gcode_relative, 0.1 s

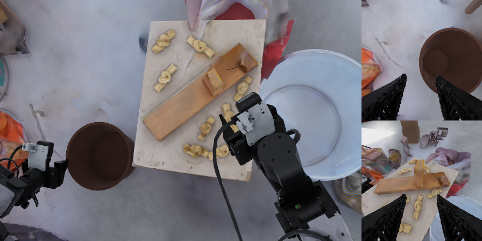R 395 5 536, 71 49 -51, 53 -84 -8, 61. L 291 533 205, 45 -14 -88, -16 -98 7, 58. Camera 299 -6 1300, 10 16 -98, 2 -99 -16

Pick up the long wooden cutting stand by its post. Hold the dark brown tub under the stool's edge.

T1 G91 G1 X0.0 Y0.0 Z0.0 A0.0 B0.0 C0.0 S59.6
T2 G91 G1 X-0.3 Y-0.2 Z0.0 A0.0 B0.0 C0.0 S57.7
